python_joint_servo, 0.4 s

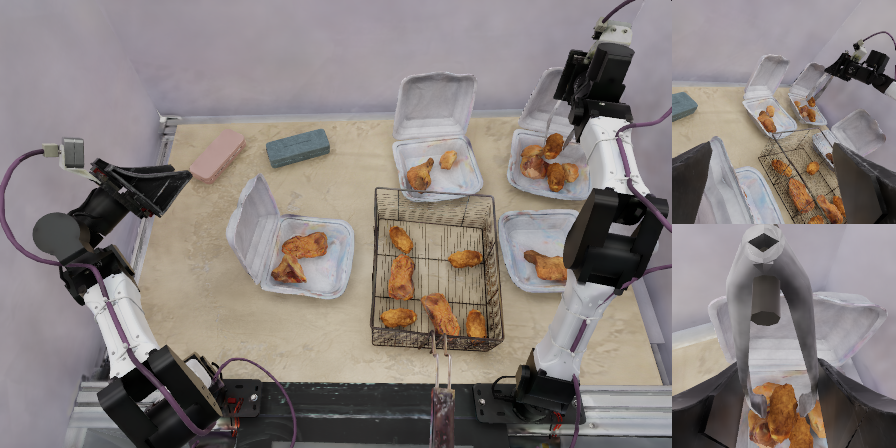R joints -13 120 108 -9 5 0, 601 -452 249, 89 -28 -37, -29 -96 3, 51. L joints 39 61 43 46 74 -63, 292 317 377, 80 -59 13, -54 -62 57, 87. Camera -157 3 986, 50 6 -87, 3 -100 -5
right.servo_j([-0.225, 2.086, 1.882, -0.158, 0.083, 0.002])
right.gripper.move(0.051)
left.servo_j([0.680, 1.060, 0.756, 0.799, 1.289, -1.093])
left.gripper.move(0.087)

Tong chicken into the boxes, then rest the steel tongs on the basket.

right.servo_j([-0.233, 2.114, 1.852, -0.073, 0.141, 0.028])
right.gripper.move(0.025)
left.gripper.move(0.088)
